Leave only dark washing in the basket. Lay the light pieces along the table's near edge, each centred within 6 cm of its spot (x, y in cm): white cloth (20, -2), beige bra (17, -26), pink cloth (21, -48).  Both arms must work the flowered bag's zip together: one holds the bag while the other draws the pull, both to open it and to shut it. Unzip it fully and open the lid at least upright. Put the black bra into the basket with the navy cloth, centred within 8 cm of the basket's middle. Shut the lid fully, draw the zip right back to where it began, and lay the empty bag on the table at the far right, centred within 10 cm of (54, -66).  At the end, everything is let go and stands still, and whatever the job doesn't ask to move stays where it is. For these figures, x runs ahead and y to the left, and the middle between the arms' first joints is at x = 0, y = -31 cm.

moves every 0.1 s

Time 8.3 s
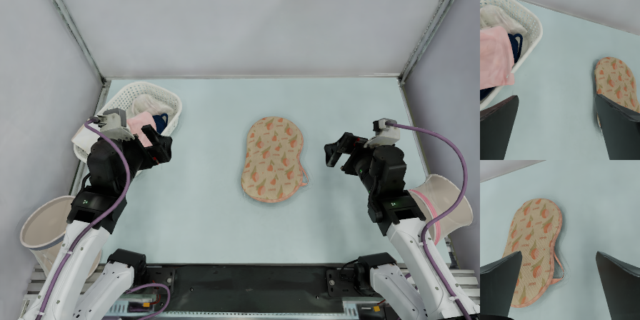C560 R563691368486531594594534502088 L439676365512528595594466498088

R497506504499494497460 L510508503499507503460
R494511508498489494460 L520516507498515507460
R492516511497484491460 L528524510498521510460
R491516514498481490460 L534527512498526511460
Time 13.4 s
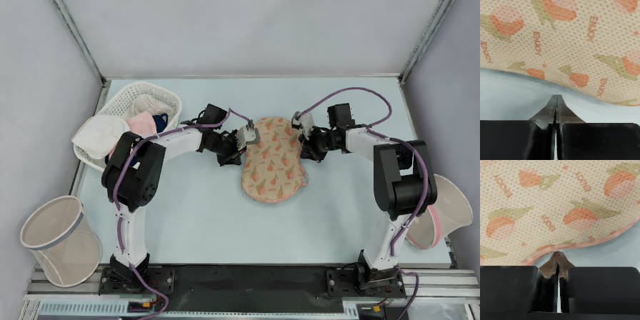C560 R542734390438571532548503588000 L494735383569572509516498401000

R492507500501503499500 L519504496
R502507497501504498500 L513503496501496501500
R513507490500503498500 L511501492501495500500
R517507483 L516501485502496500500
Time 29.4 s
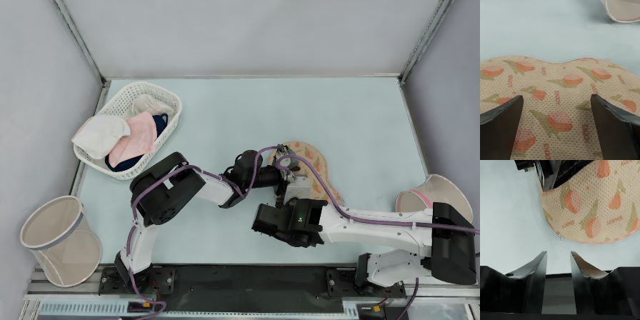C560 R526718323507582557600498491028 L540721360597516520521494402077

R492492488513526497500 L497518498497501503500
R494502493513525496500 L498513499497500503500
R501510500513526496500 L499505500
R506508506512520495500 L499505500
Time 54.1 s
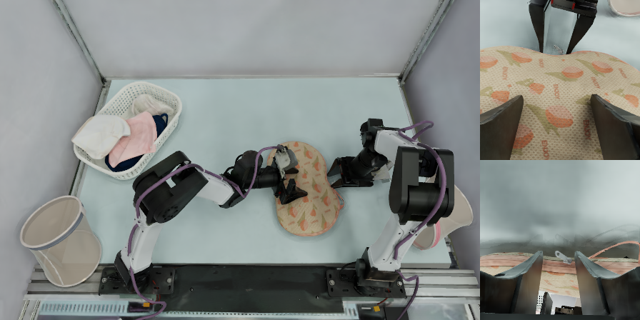C560 R565737365476597501508503400039 L540724360596519519521490403077

R502503491496501498500 L484549485490500515500
R502501493497500499500 L484549485490500515500
R501499496 L484549485490500515500
R500498497 L484549485489500515500
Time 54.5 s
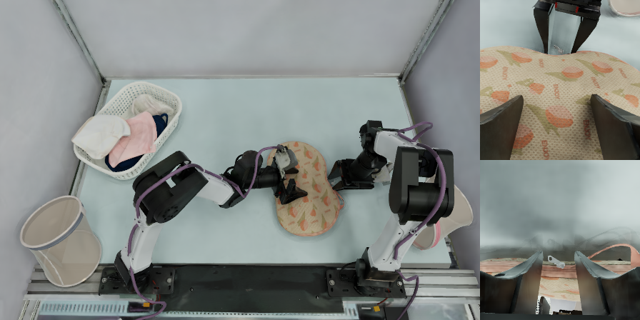C560 R565738363478598499507500400039 L540724360596519519521490403077

R500498498 L484549485490500515500
L484549485490500515500
L484549485490500515500
R500499502 L484549485490500515500
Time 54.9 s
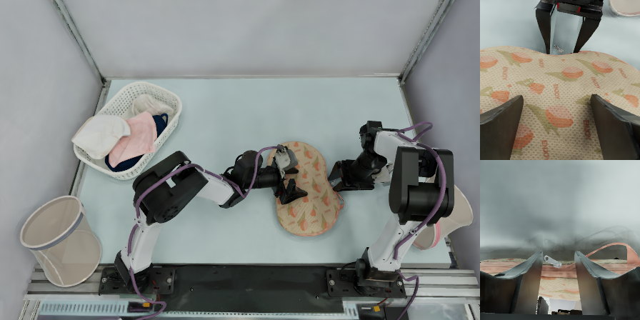C560 R565738363478598497507499400039 L540724360596519519521490403077

R500499502 L484549484489500515500
R500499502 L484549485490500515500
R500499502 L484549485490500515500
R500499502 L484549485490500515500
R500499502 L484549485490500515500
R500499502 L484549485490500515500
R499499502 L484549485490500515500
R499499502 L484549485490500515500
R500499502 L484549485490500515500
R500499502 L484549485490500515500
R500499502 L484549485490500515500
R500499502501500500475 L484549485490500515500
R500499502501501500475 L484549485490500515500
R500499502501500500482 L484549485490500515500
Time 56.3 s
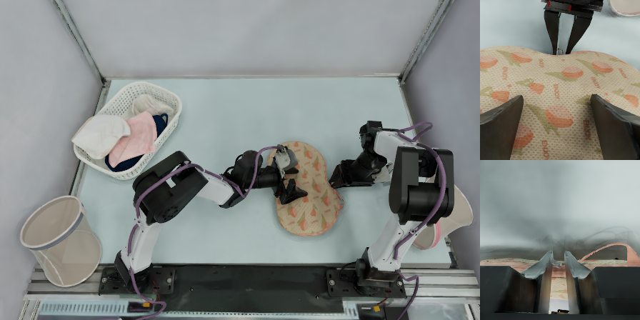C560 R565738363478598498507499400015 L540724360596519519521490403077

L484549485490500515500
L484549485490500515500
L484549485490500515500
L484549485490500515500
R500499503 L484549485490500515500
R500499504 L484549485490500515500
R499499506501499499500 L484549485490500515500
R499499508 L484549485490500515500
R499500509501499499500 L484549485490500515500
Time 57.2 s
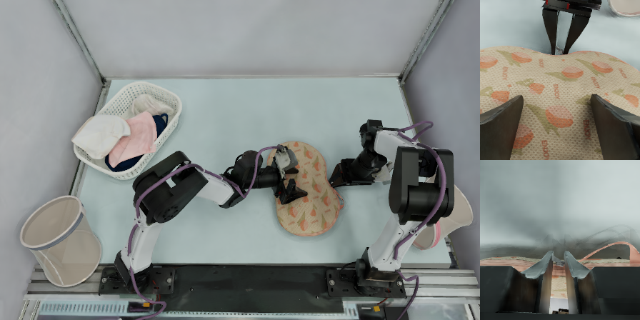C560 R565738364478598498507500400014 L540724360596519519521490403077

R498501511501498498500 L484549485490500515500
R498501514501498498500 L484549485490500515500
R498502515501498497500 L484549485490500515500
R498502519502498496500 L484549485490500515500
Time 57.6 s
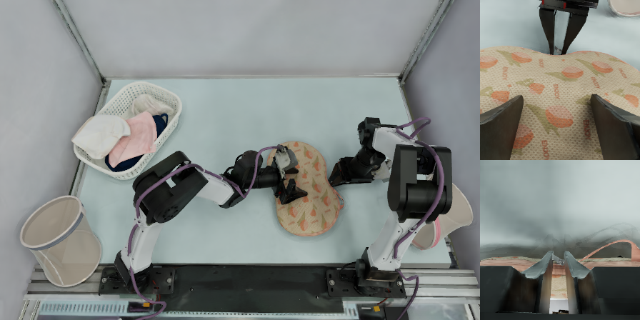C560 R565737364480598496510498400014 L540724360596519519521490403077

R498502522502497495500 L484549485490500515500
R498502526503497495500 L484549484490500515500
R497502529504496495500 L484549485490500515500
R497502530505496495500 L484549484490500515500
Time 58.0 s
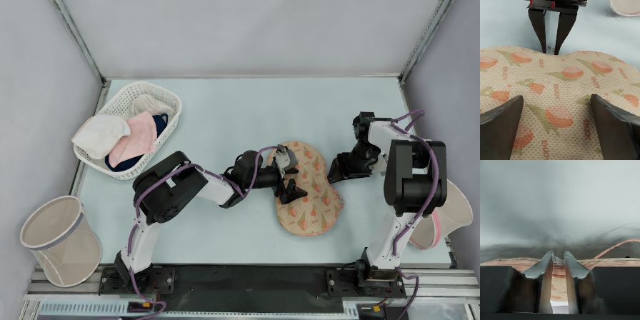C560 R565737368485599494513496401014 L540724361596519520522490403077

R497502532505495495500 L484549484489500515500
R497502533505495495500 L484549484489500515500
R497502534505495495500 L484549484489501515500
R497502533506494496500 L484549484489501515500
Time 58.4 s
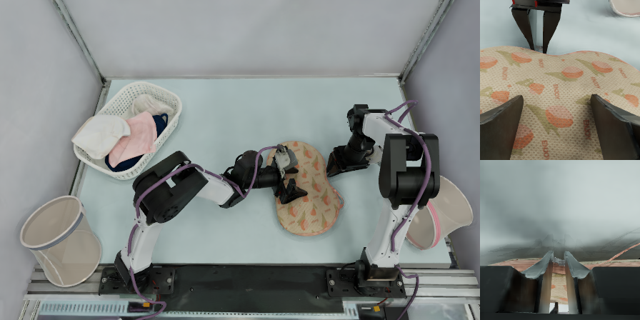C560 R565737373489599493518495402014 L540724361596519520522490403077

R496502532506493496500 L484549484489501515500
R495503531505491496500 L484549484490500515500
R494503530505489496500 L484549484490500515500
R493503529504487497500 L484549484490500515500
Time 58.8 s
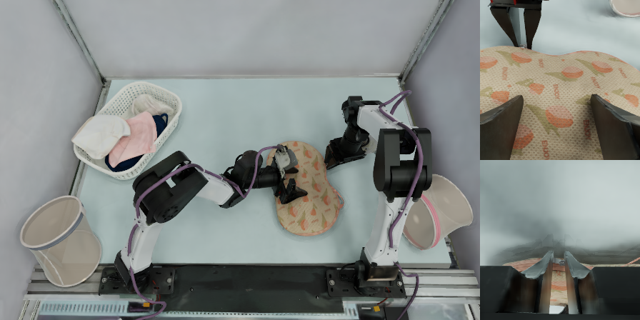C560 R564737381494600495527497404014 L540724361596519520522490403077

R492503526504485497500 L484549483489501515500
R491503524503483498500 L484549483489501515500
R490504522502482498500 L484549483489501515500
R488504521501481498500 L484549484489501515500
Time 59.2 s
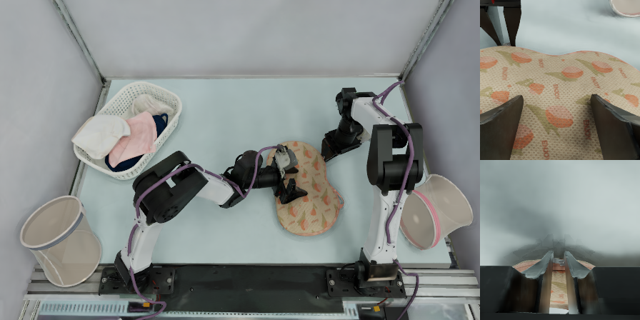C560 R563737388497600498541499409014 L540724361596519520522490403077

R487504519501480498500 L484549484489501515500
R486504517500479498500 L484549484490501515500
R486505515500479498500 L484549484490500515500
R485505513500477499500 L484549484489500515500
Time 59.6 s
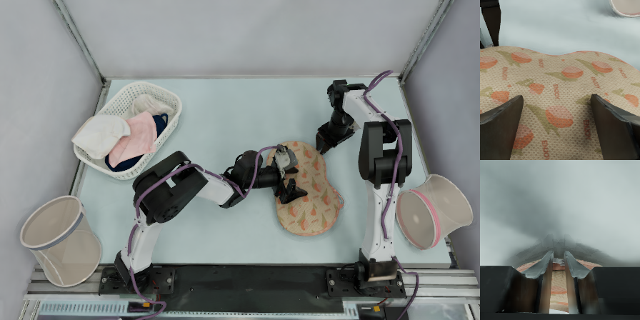C560 R560737393498600499555500416014 L540724361596519520522490403077

R485505512500476499500 L484549484489500515500
R484505510499475499500 L484549483489501515500
R483505510499474498500 L484549483489501515500
R482506509500473498500 L484549483489501515500
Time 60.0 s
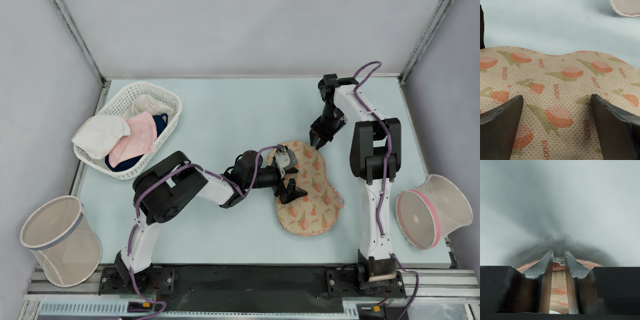C560 R555737399499600500574501433014 L540724361596519520522490403077

R482506508500473498500 L484549484489501515500
R481506506500473498500 L484549484490501515500
R481506506499474498500 L484549484490500515500
R480507505500475498500 L484549484490500515500
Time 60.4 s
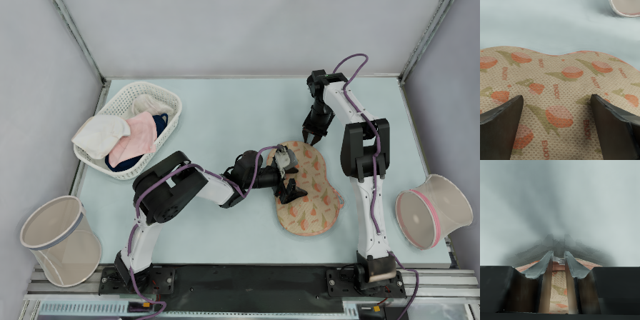C560 R550737402500600502588501453014 L540724361596519520522490403077

R479507504499476499500 L484549484489500515500
R479507503499477499500 L484549483489501515500
R479507503499478499500 L484549483489501515500
R478507502500479499500 L484549483489501515500
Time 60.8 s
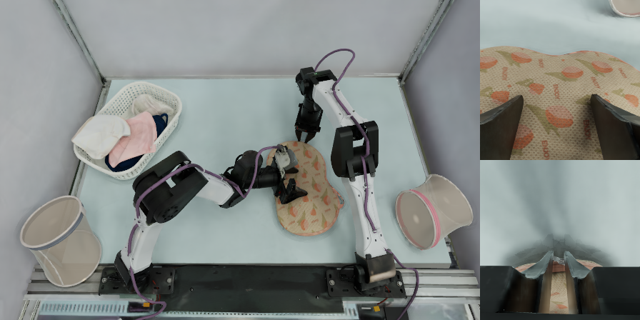C560 R545737404500600503596501473014 L540724361596519520522490403077

R478508501500480499500 L484549483489501515500
R477508501500480499500 L484549484489501515500
R477508501501481500500 L484549484490501515500
R476508501501481500500 L484549484490500515500
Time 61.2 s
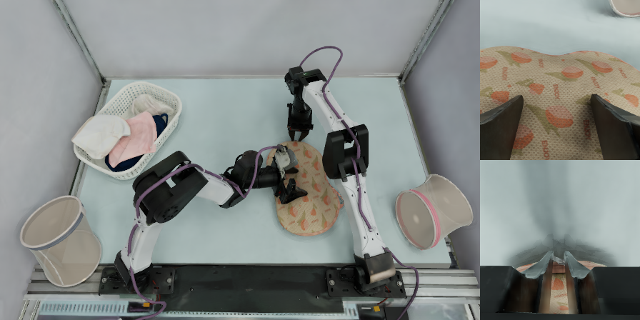C560 R539737405500600505600501490014 L540724361596519520522490403077

R476508500502481501500 L484549484490500515500
R474508501502480501500 L484549484489500515500
R473508501503479501500 L484549483489501515500
R472507501503479502500 L484549483489501515500
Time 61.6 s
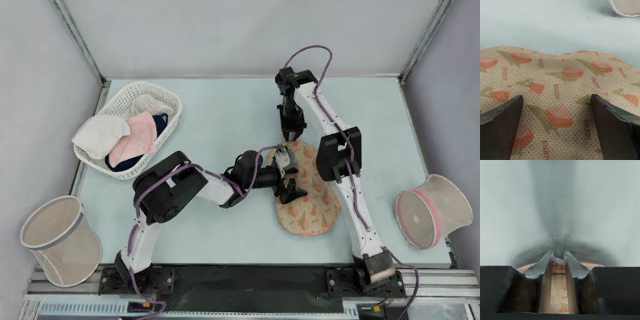C560 R534737405499600507600500508014 L540724361596519520522490403077

R472507500503479502500 L484549483489501515500
R472507499503479502500 L484549483489501515500
R472507499503479503500 L484549484490501515500
R471507498503479504500 L484549484490500515500
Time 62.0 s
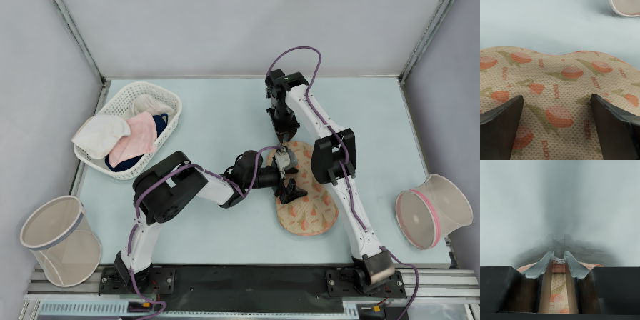C560 R528737404498600509596500527014 L540724361596519520522490403077

R470507497503478504500 L484549484490500515500
R471507496503478504500 L484549484490500515500
R471505494503478504500 L484549483489501515500
R473502490503478505500 L484549483489501515500
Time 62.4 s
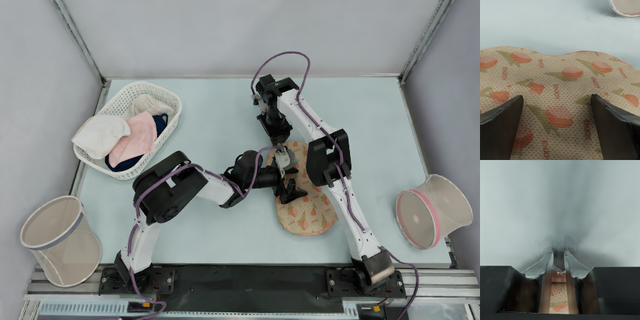C560 R523740402496600508589500545014 L540724361596519520522490403077

R475496486502478505500 L484549483489501515500
R475493485502479505500 L484549484490501515500
R474494483500478504500 L484549484490501515500
R475494481499478504500 L484549484490501515500
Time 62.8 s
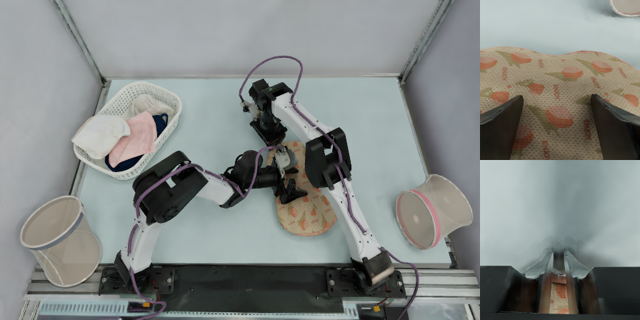C560 R520740400494599509580499560014 L540724361596519520522490403077

R476494479499478504500 L484549484490500515500
R477494477499477504500 L484549484490500515500
R479494477499477504500 L484549484490500515500
R482494476498479503500 L484549484490501515500
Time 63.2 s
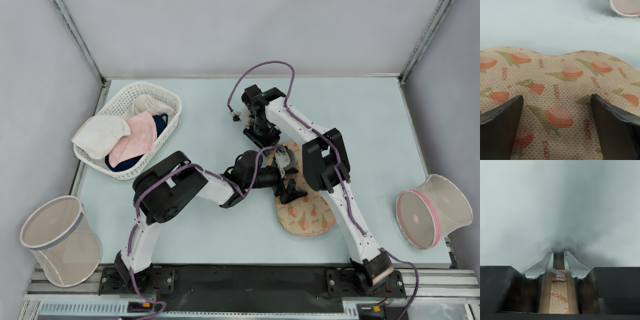C560 R515741395493599507565499576014 L540724361596519520522490403077

R485494477498480502500 L484549484490501515500
R488494477498482502500 L484549484490500515500
R490494478498485502500 L484549484490500515500
R492494479498487502500 L484549484490500515500
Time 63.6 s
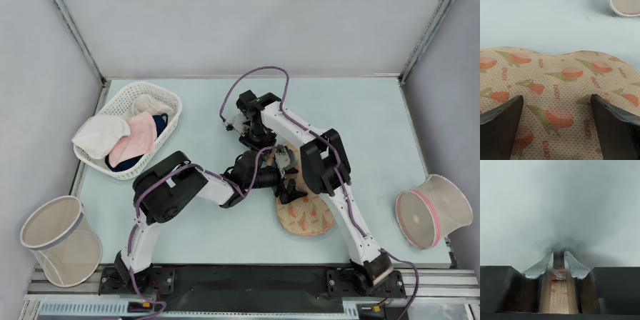C560 R513741391492600506552499586014 L540724361596519520522490403077

R493494481498489502500 L484549484490500515500
R494494481498490502500 L484549484490500515500
R495494480497490501500 L484549484490500515500
R496494480497492501500 L484549484490500515500
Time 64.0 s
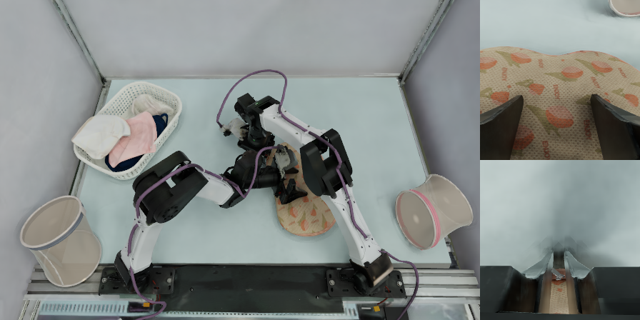C560 R512741389492599506544498590014 L540724361596519520522490403077

R496494483497494501500 L484549484490500515500
R497493485497496501500 L484549484490500515500
R498494486497498501500 L484549484490500515500
R498493487497499502500 L484549484490500515500
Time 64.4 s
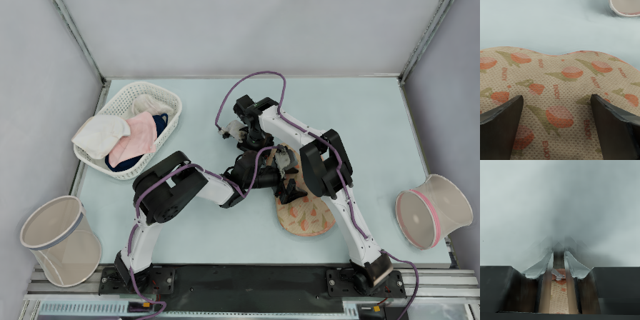C560 R512741388492599506541498591014 L540724361596519520522490403077

R498494487497499502500 L484549484490500515500
R498493487497499501500 L484549484490500515500
R499494489497499501500 L484549484490500515500
R500495491 L484549484490500515500
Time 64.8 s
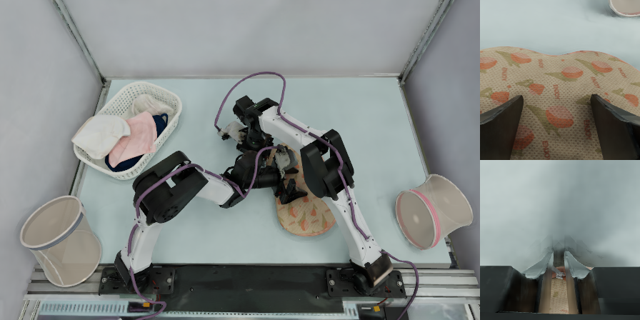C560 R511740386490599504540500592014 L540724361596519520522490403077

R500497495 L484549484490500515500
R501498498 L484549484490500515500
L484549485490500515500
L484549485490500515500
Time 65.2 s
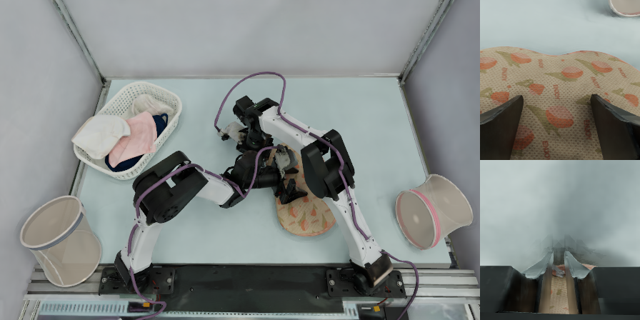C560 R511739385490599503540501592014 L540724361596519519522490403077

R501497499499500499514 L484549484490500515500
R501494499499500499514 L484549484490500515500
R501480504500501500511 L484549484490500515500
R501465512503502501500 L484549484490500515500
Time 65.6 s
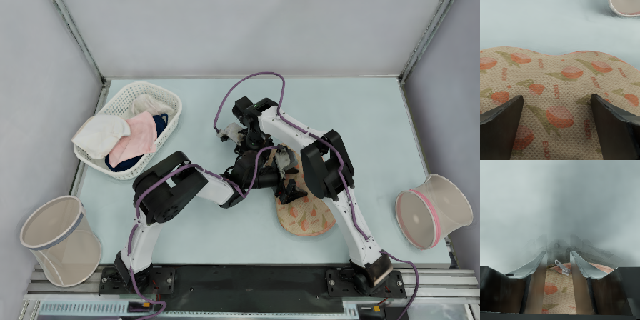C560 R510737384489599501539504592028 L540724360596519519522490403077

R500455515503502501500 L484549484490500515500
R509462523506503505472 L484549485490500515500
R521474530507504509472 L484549485490500515500
R534488534506505510483 L484549484490500515500
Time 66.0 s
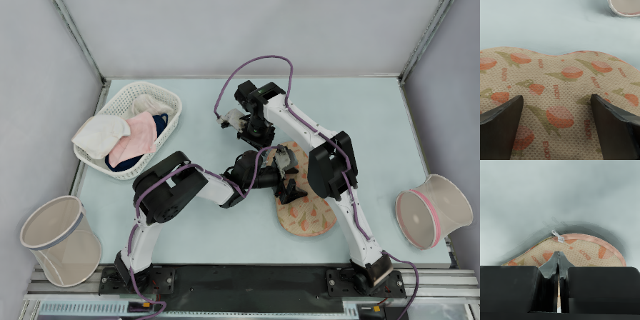C560 R512724386485599502541504591000 L540724360596519519522490403077

R539491541508506512500 L484549484490500515500
R534491548512505515500 L484549484490500515500
R529491548514503516500 L484549485490500515500
R528493542515500518500 L484549484490500515500
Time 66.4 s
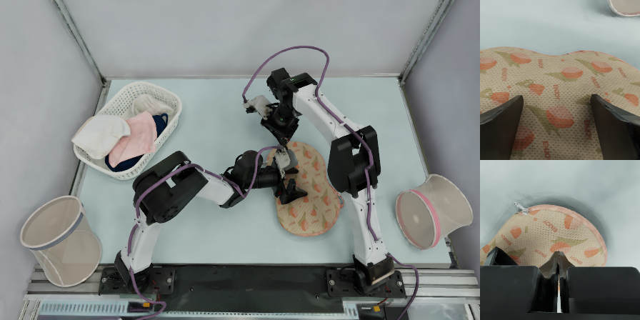C560 R527721393475597506548507587000 L540724360596519519522490403077

R531495537517499520500 L484549485490500515500
R528496531516498519500 L484549485490500515500
R528497524518496520500 L484549484490500515500
R527498521520494521500 L484549484490500515500
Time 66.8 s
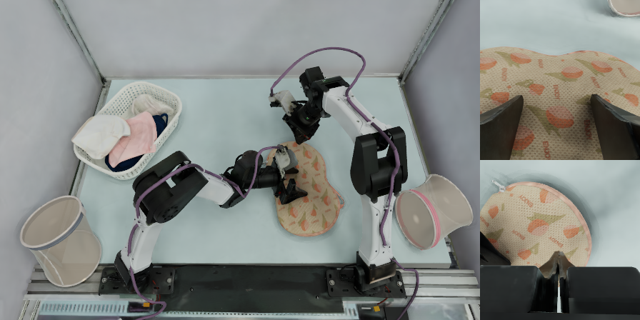C560 R539721394460591512549510586000 L540724360596519519522490403077

R523502514519493519500 L484549485490500515500
R522500516518493518500 L488536488492500511500
R518498520519493516500 L492523492495500507500
R518500517518492516500 L496510496498500504500
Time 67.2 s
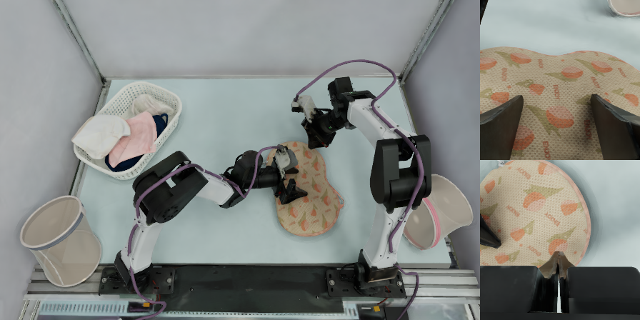C560 R548722390446583517546511588000 L540724360596519519522490403077

R520502513517493515500 L501498500500500500500
R524502510517493516500 L504484502504500496500
R528501508518493516500 L507471504507500492500
R530501506518492517500 L510456506510501488500
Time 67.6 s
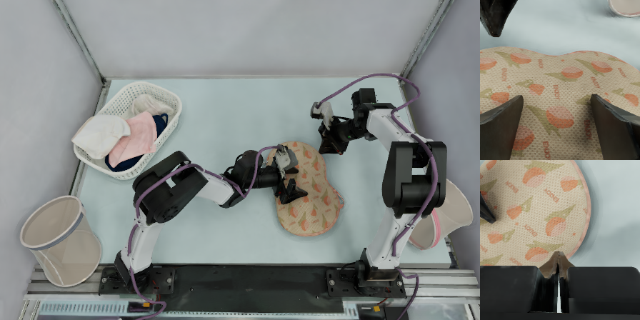C560 R556723387435573521542511590000 L540724361596519519522490403077

R521499509516493513500 L509457506510501488500
R521502506517493515500 L499460505509501495510
R523506499517492517500 L488464504508502501510
R521508497515493516500 L485465503508502503507
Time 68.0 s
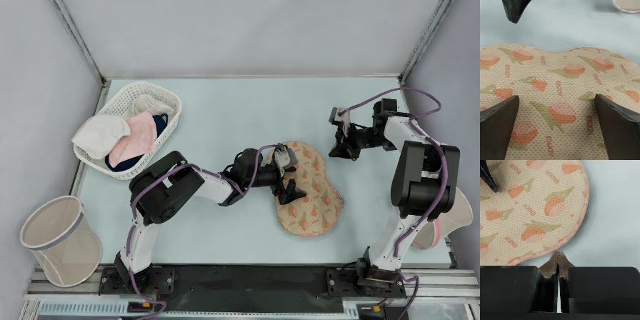C560 R562724385426563524537509592000 L539724361596522520522490403087

R516516495514495517500 L477468501508503507500
R504525492513495517500 L472475497507504511500
R492536488511495517500 L466484494505505515500
R489539492511497516500 L464488493504506517500
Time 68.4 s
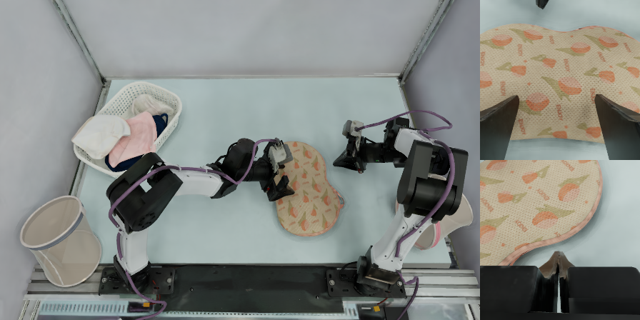C560 R565729377416548526533507594000 L528722361590538519523494403087

R495529503510499511500 L475488494504506511500
R499518511510499507500 L480490494503506511500
R503509516510500504500 L485488496504505509500
R504508514508500503500 L488483499505505507500
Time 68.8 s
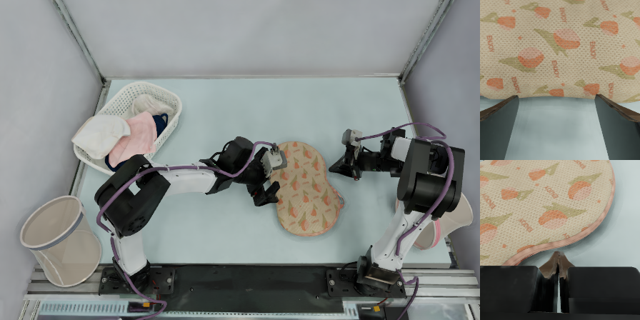C560 R563732376413542527532505595000 L518728357581557513521492403087

R504509512506500503500 L495473506508503501500
R504510510504500503500 L498470510509502499500
R504510508503501502500 L501470512509502498500
R503506507 L502471512509502498500
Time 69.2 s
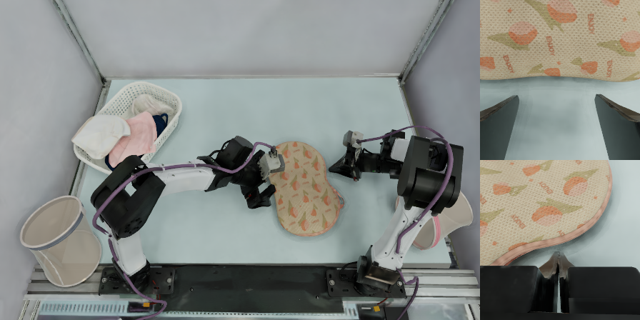C560 R564735378412539528532503595000 L513730355575565509520491402087

R502500506503500500500 L503471513510501498500
R501498503 L503471513510501497500
L504471513510501497500
L505470514510501496500
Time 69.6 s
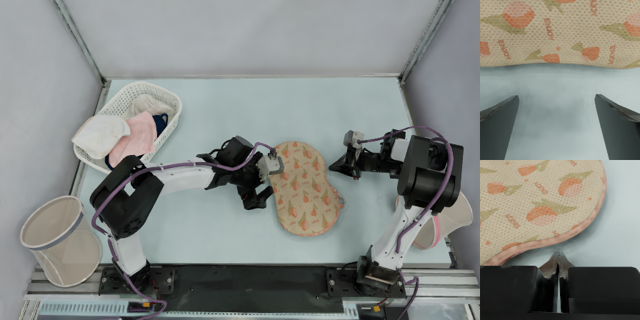C560 R564735379412538529532501595000 L510731355571570508519491402087

L508468515510501495500
L510468516511501493500
L513467516511501491500
L514467517511501490500
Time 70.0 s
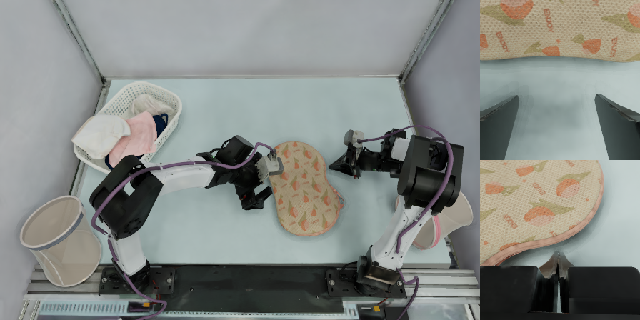C560 R565734380412538530532500595000 L509731354568573507519492402087

L515466517511501490500
L515466517511501490500
L515468515510501490500
L513476512508501492500
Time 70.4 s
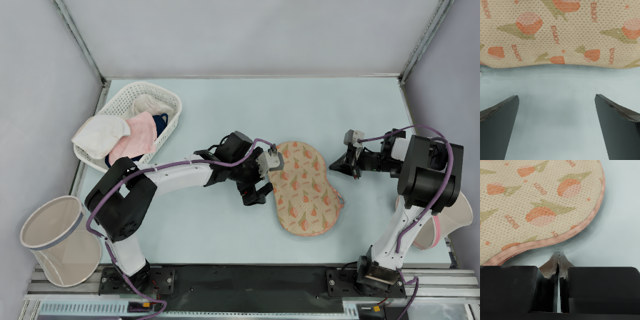C560 R564734379412538529532501595000 L511725357572568511519497402087

L509487508505501494500
L505497504502500497500
L502502501
L501504499
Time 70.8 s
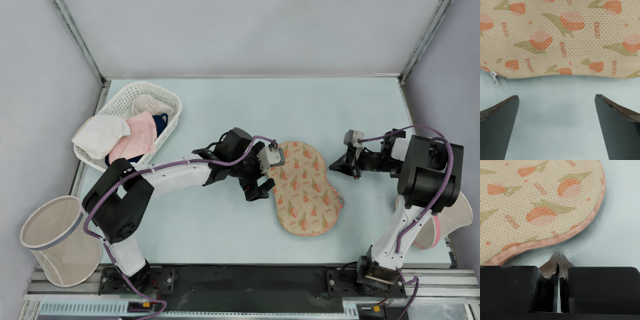C560 R564734379412538529532501595000 L513722359575565514518501402087

L500505498
L499506497
L499506497
L499506497
L499506497
L499506497
L499506497
L499506497
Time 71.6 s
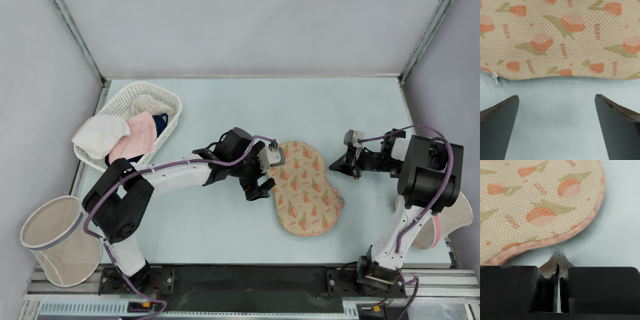C560 R564734379412538529532501595000 L513722359575564514518501402087

L499505497
L499504497
L499503498
L499502498
L499502498
L499502498
L501513498
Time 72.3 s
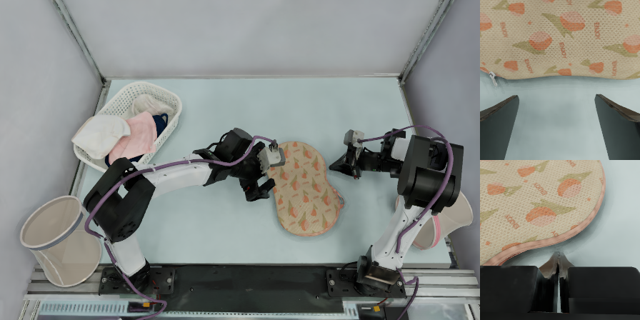C560 R564734379412538529532501595000 L513723359575565514519500402087

L503523499500501501500
L505532500
L508533501501501501500
R494501499 L514521504
